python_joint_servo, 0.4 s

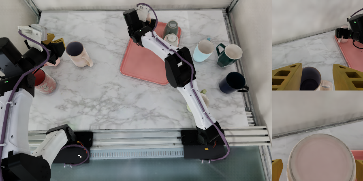R joints 33 154 131 -14 43 25, 625 -49 74, 86 -27 -44, -29 -96 2, 88. L joints 17 62 48 -8 40 14, 353 293 282, 86 -43 -27, -44 -90 1, 37. Camera -34 7 810, 32 -1 -95, -2 -100 0
right.servo_j([0.581, 2.686, 2.294, -0.239, 0.751, 0.434])
right.gripper.move(0.088)
left.servo_j([0.302, 1.077, 0.845, -0.139, 0.700, 0.250])
left.gripper.move(0.037)

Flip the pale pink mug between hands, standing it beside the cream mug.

right.servo_j([0.576, 2.681, 2.283, -0.214, 0.736, 0.420])
left.gripper.move(0.038)
